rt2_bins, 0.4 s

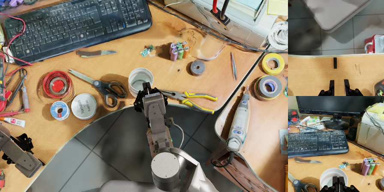R 434 71 162, 90 25 -35, 26 -97 -1, 3. L 238 398 58, -18 -25 -95, -82 58 1, 17. Camera 115 57 1264, 26 2 -97, 7 -100 0

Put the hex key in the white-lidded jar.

0 124 136 132 129 121 131 255 128 128 128 128 128 128 195
